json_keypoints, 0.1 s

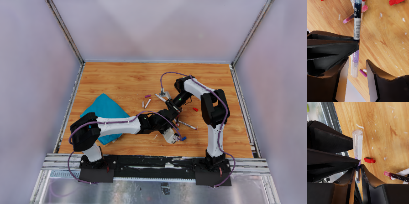R 228 -85 89, -50 64 -59, 58 -26 -77, 9. L 228 -58 98, 40 -52 -76, -49 58 -65, 31. Camera -178 -12 970, 51 3 -86, 3 -100 -1
{"right": {"points": [287.4, -161.2, 160.1, 219.6, -81.1, 100.2, 236.3, -88.6, 78.1]}, "left": {"points": [179.6, 3.7, 188.6, 215.1, -43.3, 81.0, 240.0, -73.0, 114.3]}}

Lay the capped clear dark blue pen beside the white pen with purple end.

{"right": {"points": [281.2, -165.8, 159.9, 212.1, -93.2, 93.1, 223.8, -98.8, 77.9]}, "left": {"points": [183.5, 22.2, 197.4, 223.3, -17.4, 88.2, 249.2, -48.5, 121.5]}}
